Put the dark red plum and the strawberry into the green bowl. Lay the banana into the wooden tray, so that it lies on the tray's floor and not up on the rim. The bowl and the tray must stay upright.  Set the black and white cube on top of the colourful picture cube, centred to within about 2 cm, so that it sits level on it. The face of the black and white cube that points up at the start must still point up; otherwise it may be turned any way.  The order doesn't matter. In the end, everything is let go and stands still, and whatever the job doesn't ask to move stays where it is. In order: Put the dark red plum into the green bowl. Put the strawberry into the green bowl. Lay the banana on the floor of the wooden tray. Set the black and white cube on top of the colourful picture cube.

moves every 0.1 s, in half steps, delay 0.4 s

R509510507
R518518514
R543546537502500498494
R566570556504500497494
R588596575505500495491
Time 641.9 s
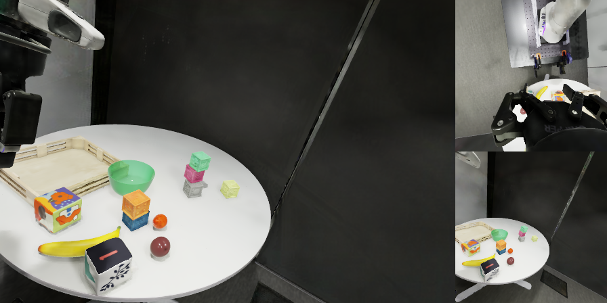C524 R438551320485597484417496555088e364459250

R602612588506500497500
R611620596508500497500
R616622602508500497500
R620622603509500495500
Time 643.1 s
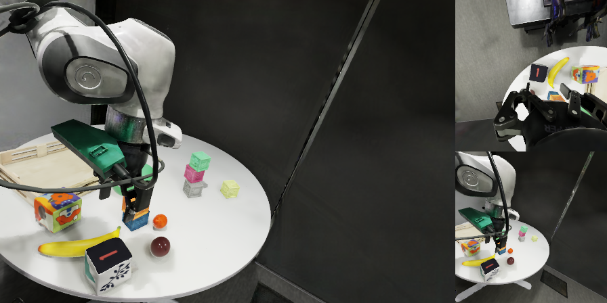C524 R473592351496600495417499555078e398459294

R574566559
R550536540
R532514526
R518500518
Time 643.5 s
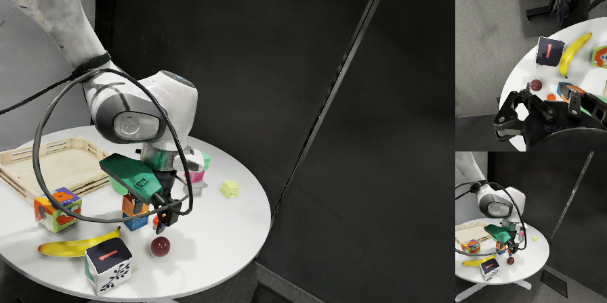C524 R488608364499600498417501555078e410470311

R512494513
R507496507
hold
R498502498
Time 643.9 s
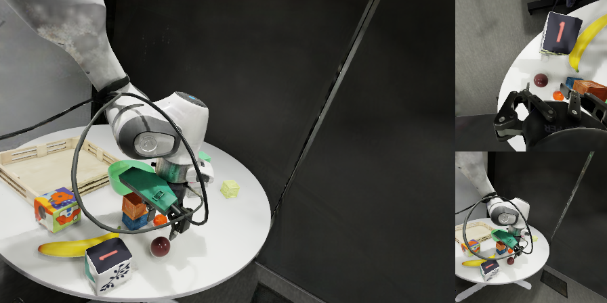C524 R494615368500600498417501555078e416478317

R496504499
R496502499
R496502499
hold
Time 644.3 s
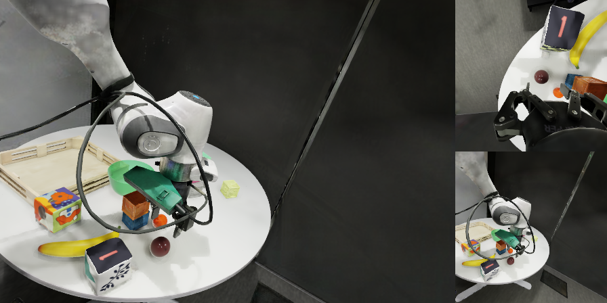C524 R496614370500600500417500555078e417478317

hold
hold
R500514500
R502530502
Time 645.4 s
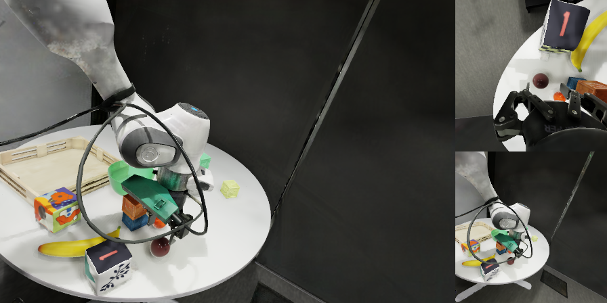C524 R494623370498600499417498555078e420482320

R513512508503500494460
R511502507503500496460
R511500507503500496460
R509500505503500496460
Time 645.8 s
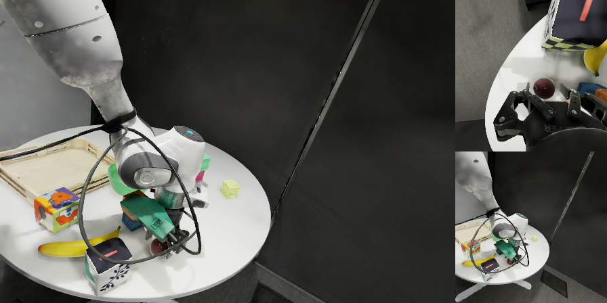C524 R495634370498600498417499555077e424490324

R508500503503500496460
R506502503502500498460
hold
hold
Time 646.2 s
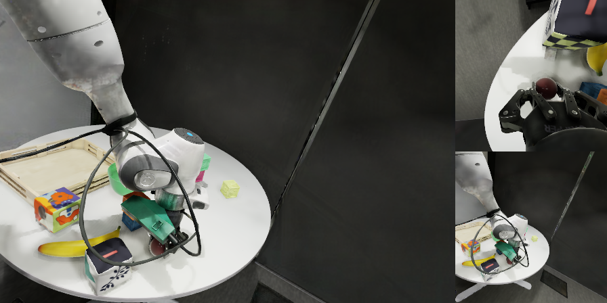C524 R495635371498600499417499555054e424491324

hold
hold
R500486500
R500470500
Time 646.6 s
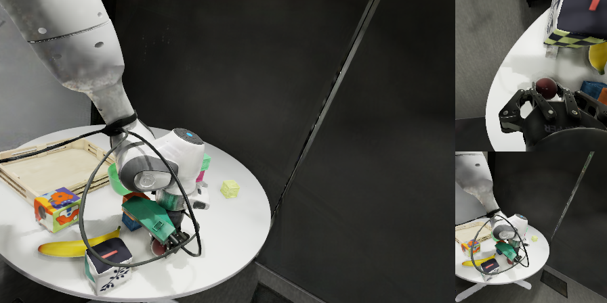C524 R496635371499600500417500555054e424491324

R496428503
R494388503
R477344513
R460316519
R431320543494500501490
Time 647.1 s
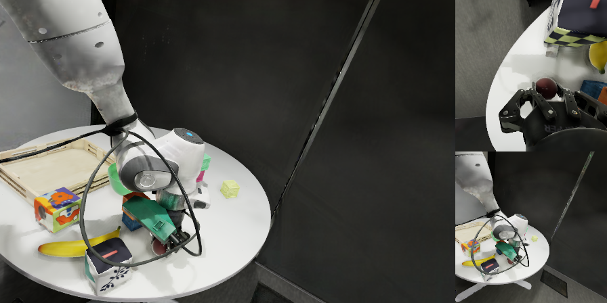C524 R497634372500600500417500555054e424490324

R407338561492502501490
R384384582492502501490
R373424593490504499490
R372462601490504499490
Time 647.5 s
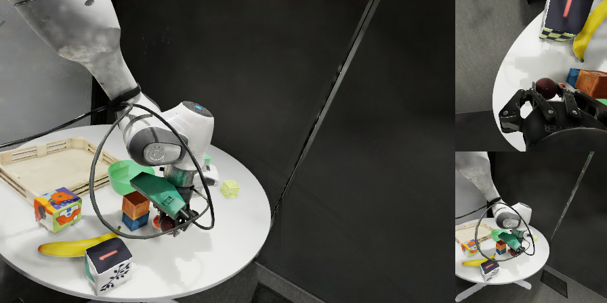C524 R497616378500600504416498554054e419482320

R377484607490504499490
R384502612490504499490
R394514617490506497490
R410532611490506497490
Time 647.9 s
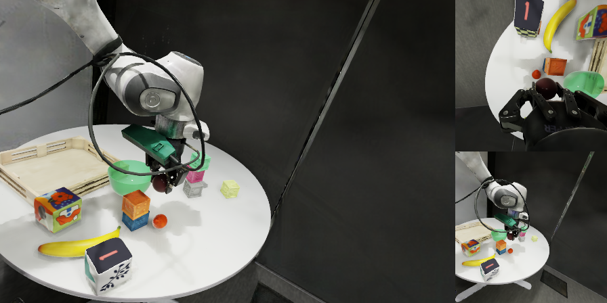C524 R483599394500600505415497553054e409475319

R421546603490506497490
R447546575490504497490
R470540550489504495490
R493524523489504495490
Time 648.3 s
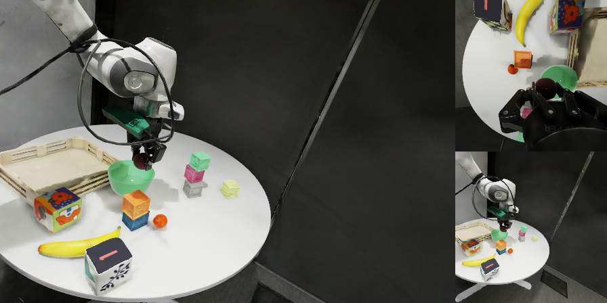C524 R463598413499600505415496553054e403476324

R505508505489504495490
R507498495491504495490
R507494491491504495490
R507492489491504495490
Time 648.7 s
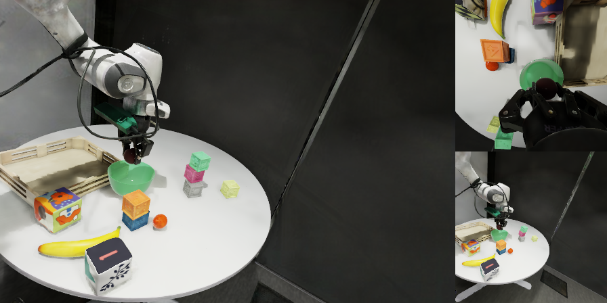C524 R452605426498600504415496553054e402482332

R504494487489504495490
R505494489492504497490
R503496494496504499490
hold
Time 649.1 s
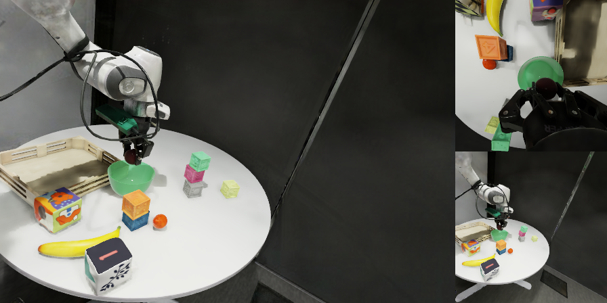C524 R453606427498600504415497553054e402484334

hold
hold
hold
hold
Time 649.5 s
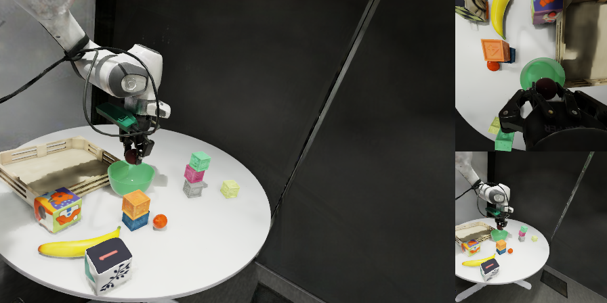C524 R453605426500600501417499555054e402484334

hold
hold
hold
R498514498498500500490
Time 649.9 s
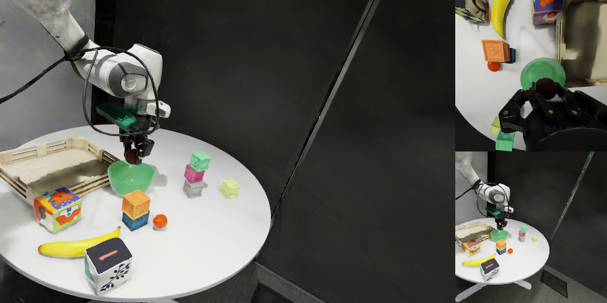C524 R453605426500600500417500555054e401484334

R496526499496500503490
R493564495487500508490
R491594495478500515490
R492612501480500515490
R497620508487500512490
R502602512495500507490
R500578512499502506490
R500552516503502506490
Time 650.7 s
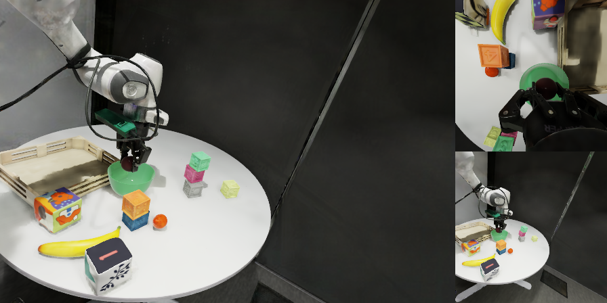C524 R452613423496600492416501555054e403489337

R500534518507502505490
R500520518507502505490
R498510518509502505490
R498504518509502505514
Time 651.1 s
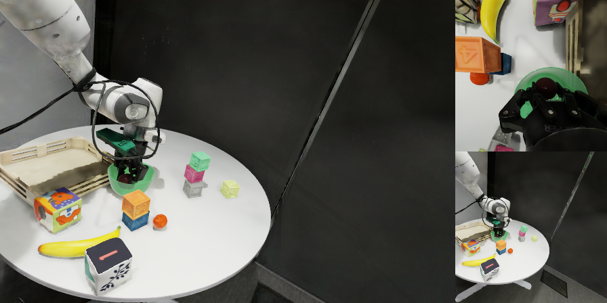C524 R451629422494599485416503554054e405500343

R498502518509502505510
R498486518509502505510
R498472518509502505500
R504428516506502503500
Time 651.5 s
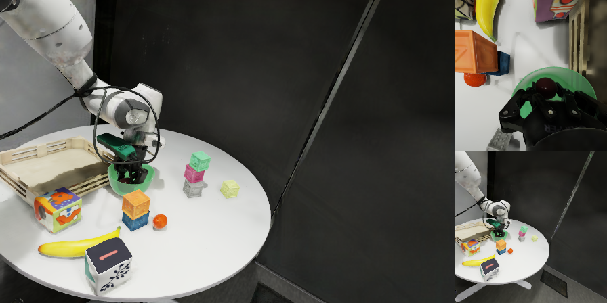C524 R451632422494599485416504554054e406502344

R508386511504502503500
R532356482501514506500
R560340452497526508500
R596368413493540511509
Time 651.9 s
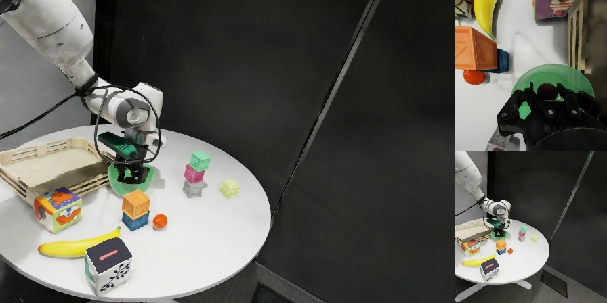C524 R452631424494599486416503554064e406502343

R617404390494550513509
R625458379494558515507
R625498379494560515500
R608540397494554515500
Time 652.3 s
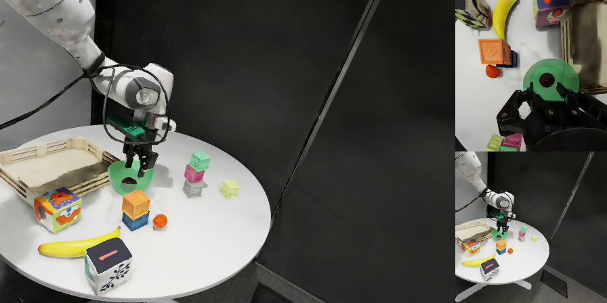C524 R459613423493599487420502560065e407495339

R592568417496546515500
R562574452497532510500
R537568477499522508500
R516542500501512506500
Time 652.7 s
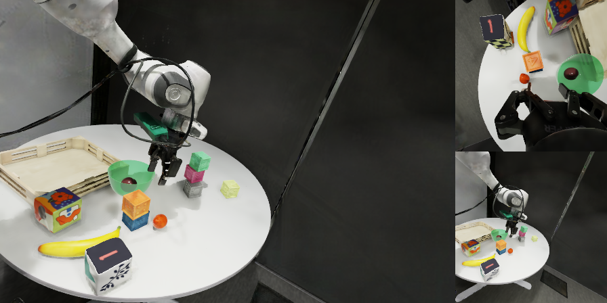C524 R480605404485598486439502579073e415492332

R504518514503508504500
R500502518502506502500
R498496514
R496496513
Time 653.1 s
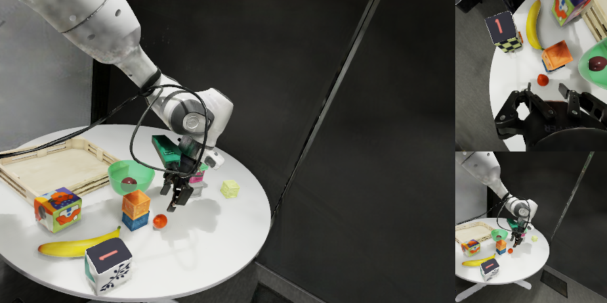C524 R491615393478597487453502588073e423498331

R493498509
R493500507
R496500503
hold
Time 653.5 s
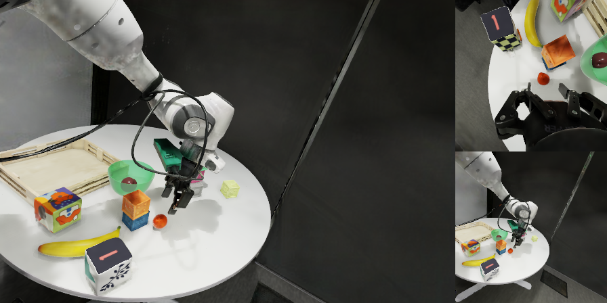C524 R492616394478597487455502589073e424500331

hold
hold
hold
R500516498
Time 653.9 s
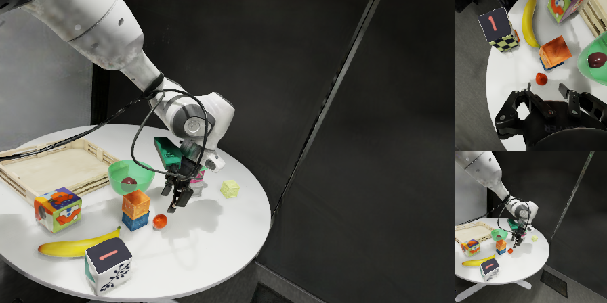C524 R491616395477597488456500590073e424500332

R498532500
R494568501
R492600503
R495602505
R497594504
R499568506
R501546510506498497500
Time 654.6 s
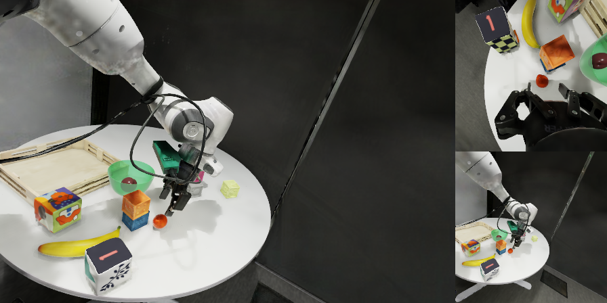C524 R490621394476596487456501590073e424502332

R504524512506498497460
R504510512506498499460
R504504512506498499460
R504502512506498499460
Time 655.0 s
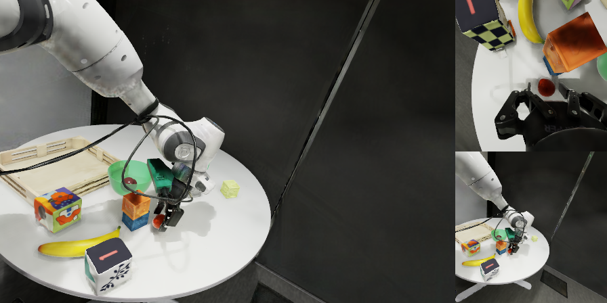C524 R488634393476596486456502590073e426509335

R503502510506498499460
R503504508506498499460
R503504506506498499460
R503504504504498499460
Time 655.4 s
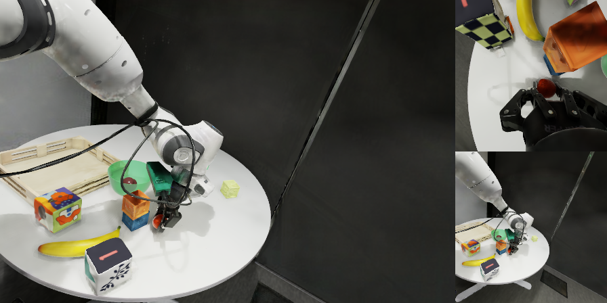C524 R488636393476596486456502590047e426510335

hold
hold
hold
hold
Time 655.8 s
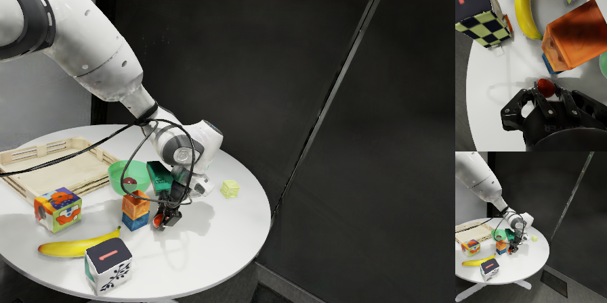C524 R488636394477596487456501590045e426510335

R502490498
R504476499
R503434506
R504394512502498498490
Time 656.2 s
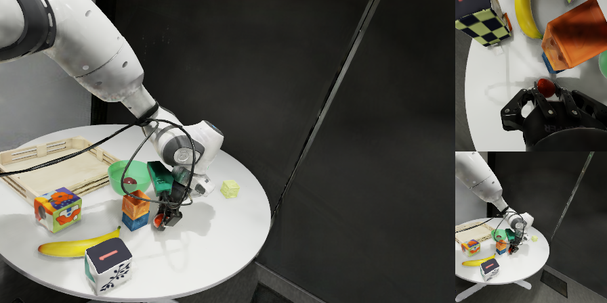C524 R489636395477596488456500590045e426510335

R476360533503498494490
R444340550503498490490
R399356564504500483490
R366380570501502480490
R350414570503502475490
R346438569503502473490
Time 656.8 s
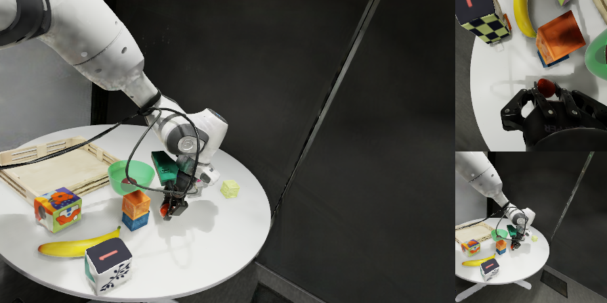C524 R491625400480598492455498589045e424505334

R360464559503502475490
R376482553501504478490
R413494529500504484490
R445502513498504486490
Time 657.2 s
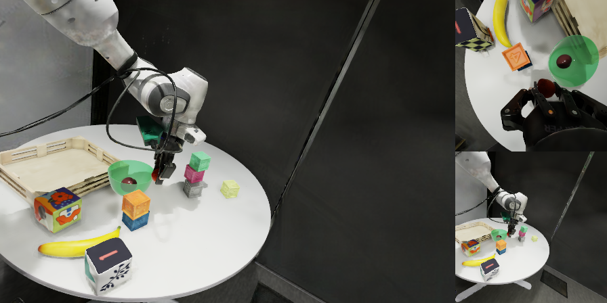C524 R474609417488599498454496589045e413493335

R477498493497504490490
R497494480495504493490
R505490477495504495490
R505488477495502495490
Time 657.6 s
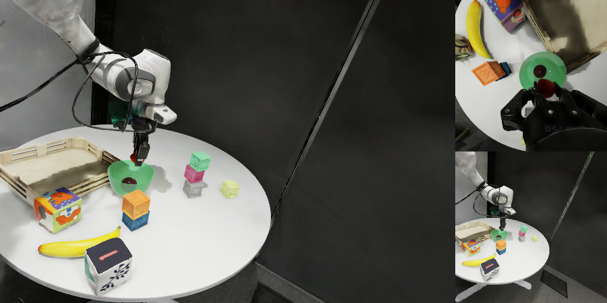C524 R455607429496600502454497589045e402488337

R505488479495502495490
R503488479495502495490
R502488482496502497490
R498490486
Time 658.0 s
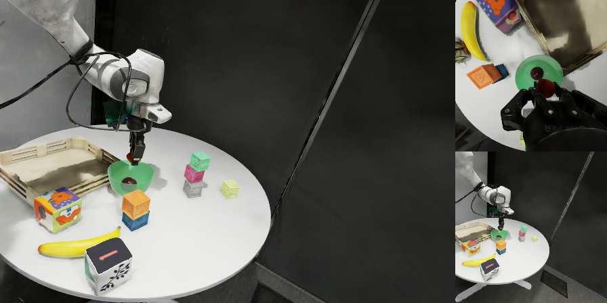C524 R453608430498600502454497589045e400488337

R495492491
R495496495
R496498497
hold
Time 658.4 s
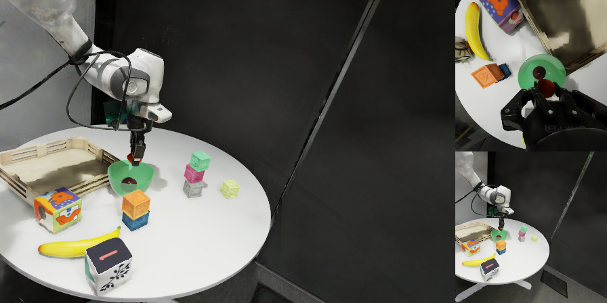C524 R454608429499600500455499589045e400487337

hold
hold
hold
hold
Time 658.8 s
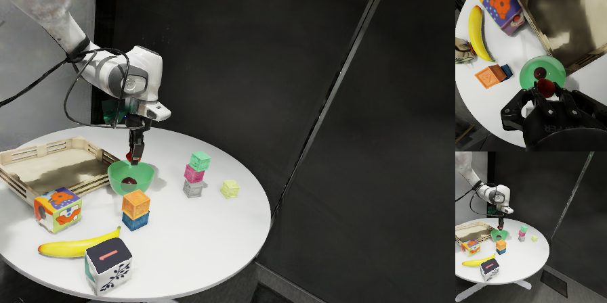C524 R453607428500600500455500589045e399486336

hold
R505512505503500496490
R509524509505500489490
R524554517514500470490
R536584526524500452490
R536604526521500457490
R529614522514498470490
R525594519508498485490
R529572520507500491490
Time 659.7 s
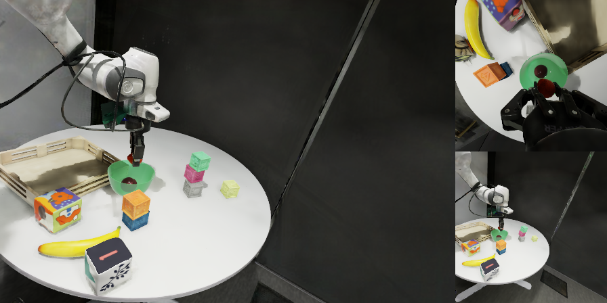C524 R456609429507600503456500590045e398487337

R529550520505500495490
R523542521
R515536520
R511530519
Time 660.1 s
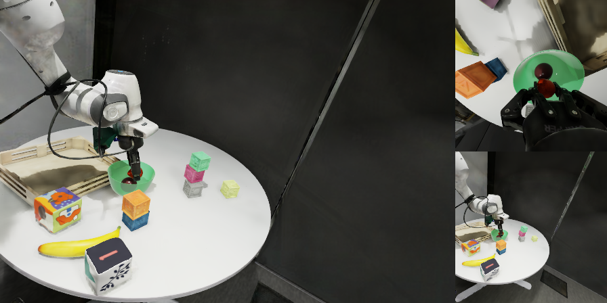C524 R458623430521597509455501589045e395493342

R511522521506500499514
R509516521506500499510
R507502519506500499510
R504488518
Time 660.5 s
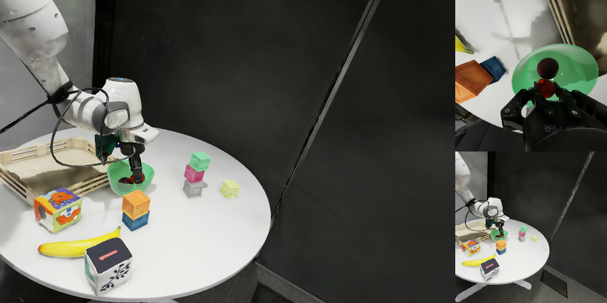C524 R460627430523597509455502589045e395496344

R497450506
R489412493
R477390447501502504500
R462382394497504506500
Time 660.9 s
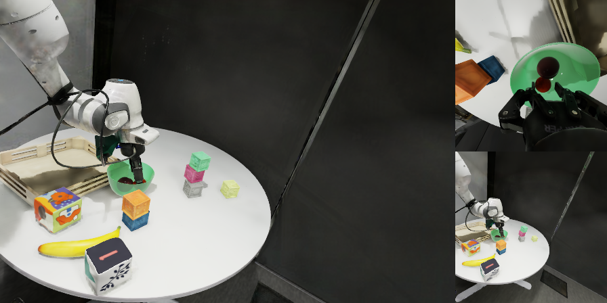C524 R460628431523597510455502589055e395496344

R451400343492506513509
R443420312490508517509
R439442296490508519510
R439454292491508521500
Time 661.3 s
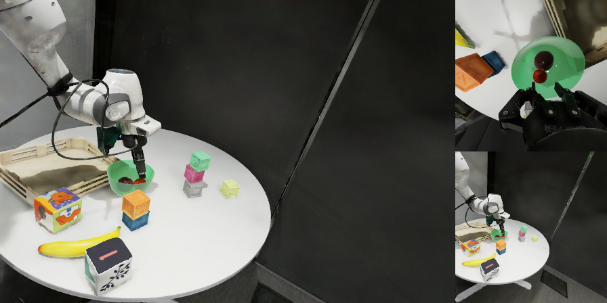C524 R461618431524596512455499590055e395491341

R439468292491506521500
R439478296491506523500
R442496302493506523500
R445512308495506523500
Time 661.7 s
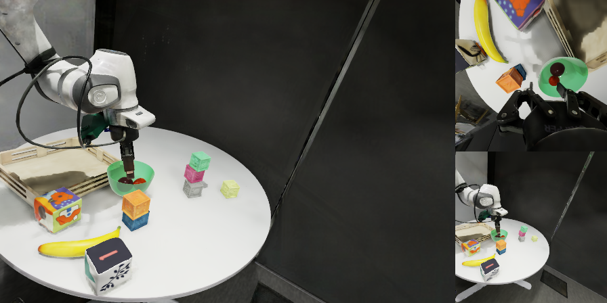C524 R456608409518598508461500592066e392475327

R449530329496504519500
R455542353500502516500
R466540397503502510500
R475532433505500507500
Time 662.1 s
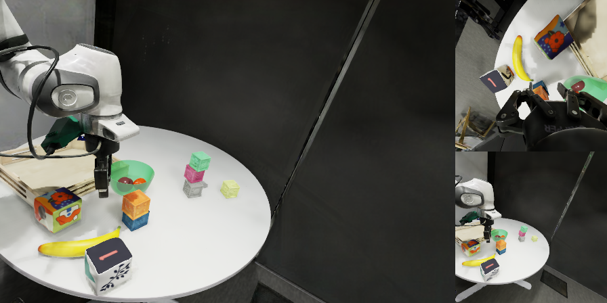C524 R450607381509600501467502594067e392465313

R486516468506500503500
R493502491508498501500
R498496502508498501500
R501494506506498501500
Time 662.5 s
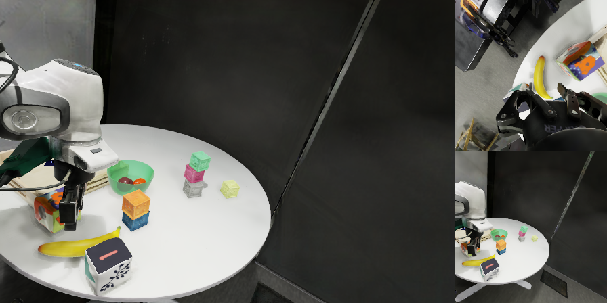C524 R444614359501600497469503595067e393461306

R503492504506498501500
R503492504506498499500
R503492504
R500494502
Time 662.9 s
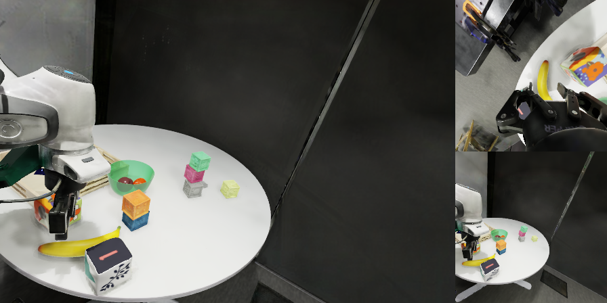C524 R443616356500600497470503595067e393461305

R498496500
hold
hold
hold
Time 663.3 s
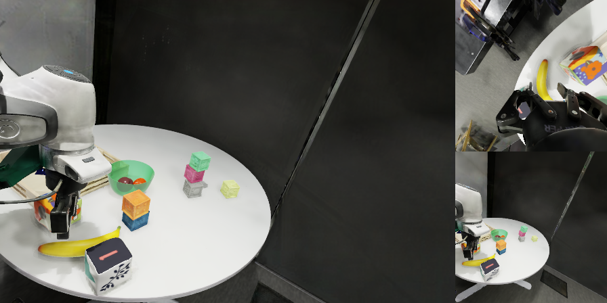C524 R443616356500600499469501595067e393461305

hold
hold
hold
R502516502500502500500
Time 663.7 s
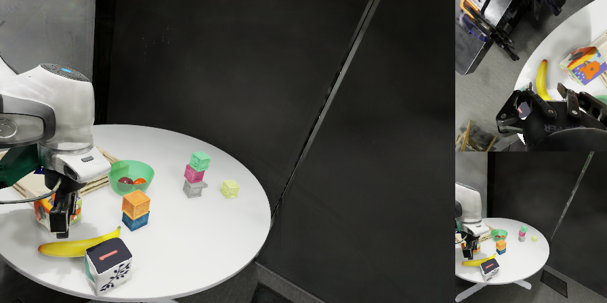C524 R443615356500600500469500595067e393461304

R504532501500504500500
R506572503498506500500
R513608504
R514616502
R517612506
R515590508
